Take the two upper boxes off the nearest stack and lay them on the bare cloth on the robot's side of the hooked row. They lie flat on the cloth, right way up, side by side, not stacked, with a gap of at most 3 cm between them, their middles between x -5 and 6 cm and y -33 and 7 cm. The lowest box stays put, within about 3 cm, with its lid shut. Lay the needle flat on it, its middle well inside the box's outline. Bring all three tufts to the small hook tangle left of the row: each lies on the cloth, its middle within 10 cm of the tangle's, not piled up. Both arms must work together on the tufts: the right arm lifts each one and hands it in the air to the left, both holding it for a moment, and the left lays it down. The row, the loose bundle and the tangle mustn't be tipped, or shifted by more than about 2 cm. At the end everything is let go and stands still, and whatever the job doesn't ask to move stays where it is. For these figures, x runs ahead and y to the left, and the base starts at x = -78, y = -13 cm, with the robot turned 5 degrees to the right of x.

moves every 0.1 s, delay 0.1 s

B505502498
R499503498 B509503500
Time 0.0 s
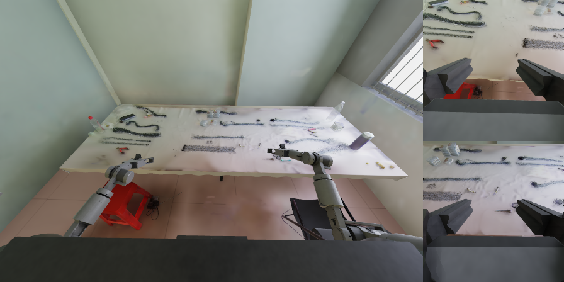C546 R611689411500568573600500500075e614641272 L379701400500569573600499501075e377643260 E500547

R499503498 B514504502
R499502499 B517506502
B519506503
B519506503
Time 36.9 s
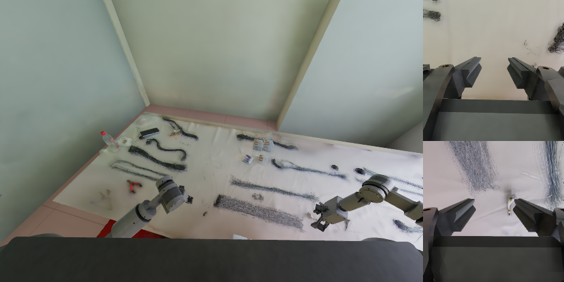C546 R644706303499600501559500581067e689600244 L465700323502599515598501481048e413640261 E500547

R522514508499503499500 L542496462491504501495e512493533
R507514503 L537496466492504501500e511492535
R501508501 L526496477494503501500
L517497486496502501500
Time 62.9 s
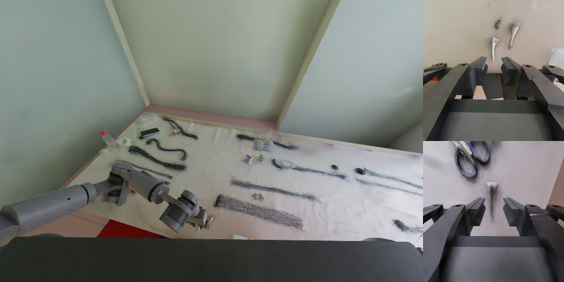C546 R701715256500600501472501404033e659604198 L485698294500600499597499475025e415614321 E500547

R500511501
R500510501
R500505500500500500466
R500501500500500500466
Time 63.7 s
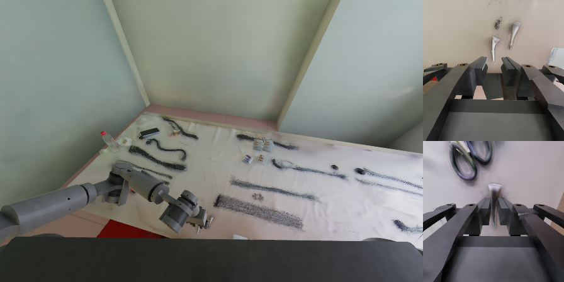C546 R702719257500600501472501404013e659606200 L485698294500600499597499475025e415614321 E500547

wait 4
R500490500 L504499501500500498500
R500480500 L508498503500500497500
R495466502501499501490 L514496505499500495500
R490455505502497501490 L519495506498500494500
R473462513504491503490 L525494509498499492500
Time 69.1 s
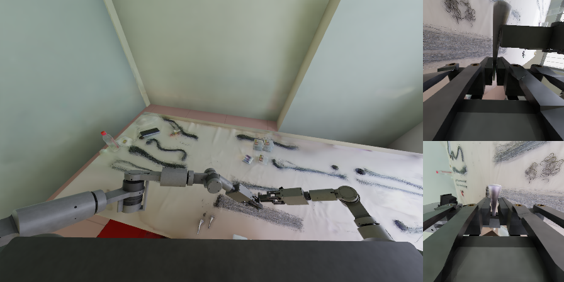C546 R570688323425564519562577486014e643634232 L568692314574564481562423484006e432614313 E500547

R500499500500500500524
R500499500500500500507
R507493498 Le501493507
R515487496 Le501492508
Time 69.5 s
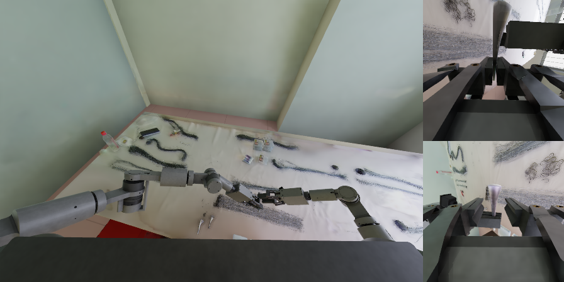C546 R570687323425564519562577486039e644633232 L568691313574564481562423484006e431613314 E500547

R531483493499503499500 L491500500500500502495
R544481490497506497500 L482502499501500505495
R553495487493511495500 L468506498503500508495
R558508486490517493500 L456507497503500511495
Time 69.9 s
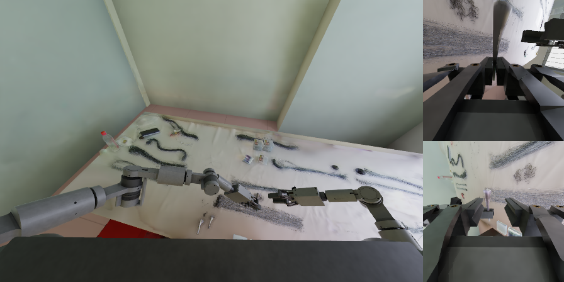C546 R582681321427565521563576481039e650629228 L565691312573566481564425485006e429612317 E500547

R559513485489519492500 L447509497504501514495
R559513485489518492500 L443510496504501515495
R560513485489519492500 L441510494504501515495
R560514486489519492500 L440510493503501515495
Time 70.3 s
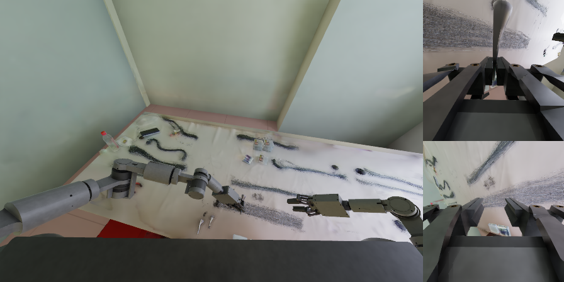C546 R610686313443578527560562449039e656620215 L541694311556581486579442481005e417611324 E500547

R559514486489519492500 L440511493503501515495
R559513486489519491500 L440511493503501515495e483500504
R559513485489518492500 L440511492502501515495e485502501
R559513486489518492500 L440512490502501516495
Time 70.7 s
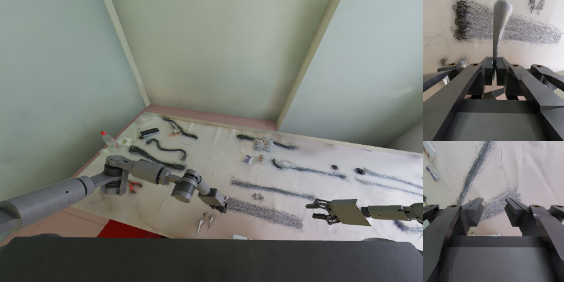C546 R636692308461588528547544423039e659614210 L516697311537592491590462477005e409610327 E500547

R559513486489519492500 L440511491503501516495
R559513486490519492500e505499505 L440511491502501515495
R559513486489519492500e506501509 L440515491502501515495e489505497
R558512486489518492500 L440518491502500515495e490509493
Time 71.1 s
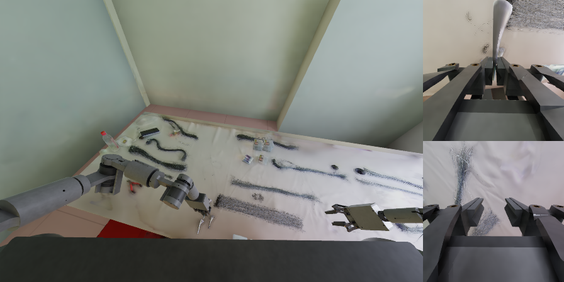C546 R662698301480596520525525406039e662612211 L491701309516599496596484475005e405610328 E500547

R559512487489518492500 L455529490501500511495
R559514487489519492500 L471539493500501508495
R551518489491516493500 L484534493499501505495
R543522490492513494500 L493526494
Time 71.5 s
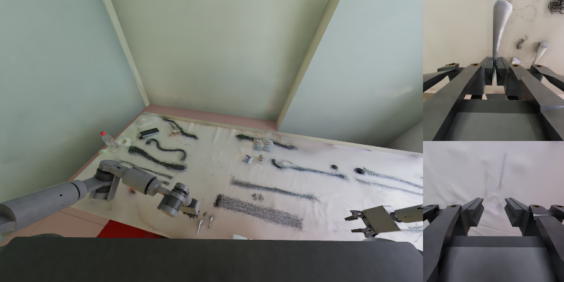C546 R685704295494599509501509400039e667612217 L476712309502600499597498476005e402614324 E500547

R525521495495508496500 L496519494e498508492
R508518500498502499500 L496515494e498506493
R501509501 L496509494499500500522
Re496503501 L496503495499501500522
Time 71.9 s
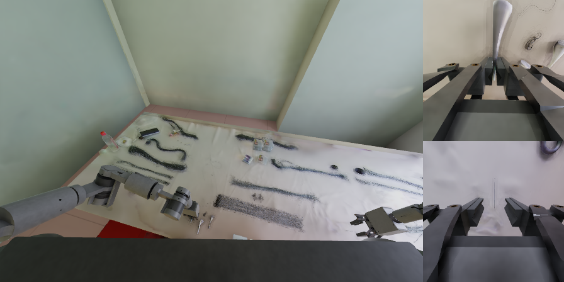C546 R696713292499600500488500401039e668615223 L475720309501600500597499476007e402618320 E500547

Re496503500 L496502494499501501518
L496502495499500501505
L496502495
L496502495
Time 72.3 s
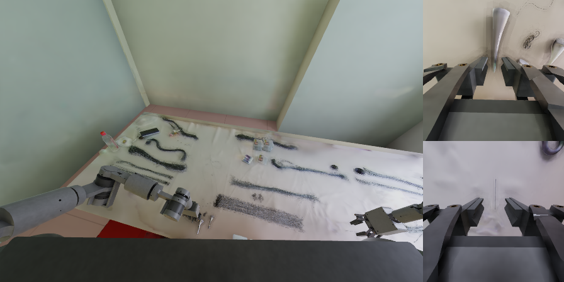C546 R697713292500600501489501401039e667616224 L475720308501600500597499476025e402618320 E500547

L498501497
L499501498
hold
L499492499
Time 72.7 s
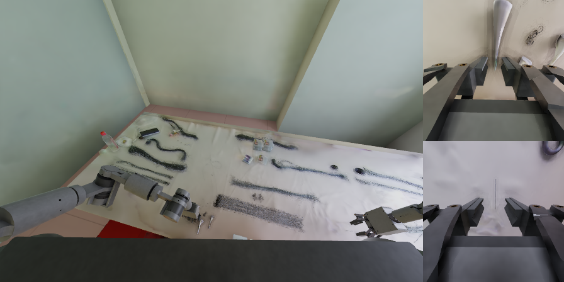C546 R697713292500600501489501401039e667616224 L475721307501600499597499475025e402618320 E500547

L500484500
L504471501500500500508
L507461501500500500508
L516456502500500500525
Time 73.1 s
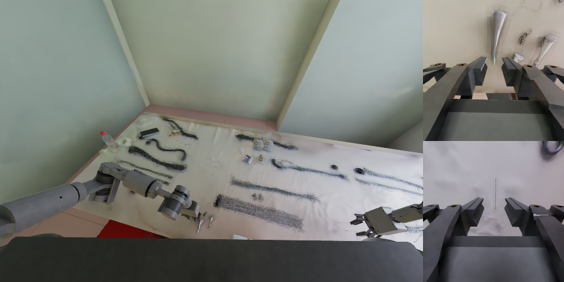C546 R697713292500600501489501401039e667616224 L475714306501600499597499475027e402616323 E500547

L523454502500500500522
L525458501500501500530e525490503
L522464501500501500519e523492501
L515475499500500500518
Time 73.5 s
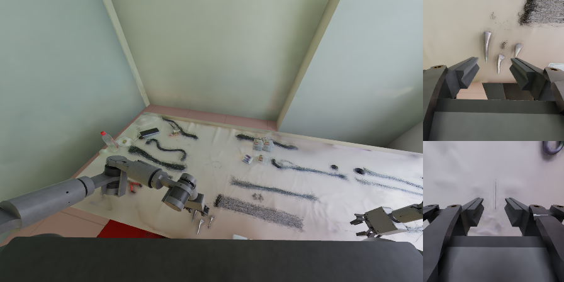C546 R697713292500600501489501401039e667616224 L484694308500600499597499475060e411609327 E500547

L510484501500500500509
L504492500500500500506
L501498500
hold
